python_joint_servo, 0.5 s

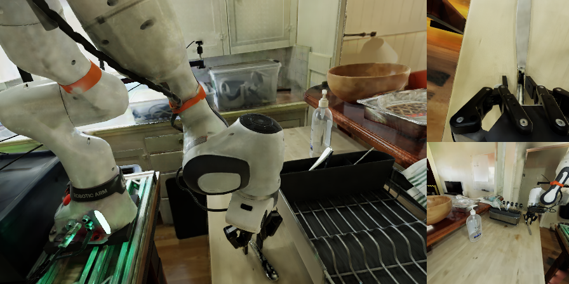R joints -73 26 40 -149 -35 161 75, 365 -142 18, -4 16 -99, 98 22 -1, 32. Camera 280 -550 503, 5 90 -43, 99 -10 -11
arm.servo_j([-1.272, 0.462, 0.690, -2.598, -0.602, 2.802, 1.303])
arm.gripper.move(0.032)

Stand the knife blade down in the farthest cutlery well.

arm.servo_j([-1.297, 0.468, 0.712, -2.593, -0.577, 2.789, 1.272])
arm.gripper.move(0.033)
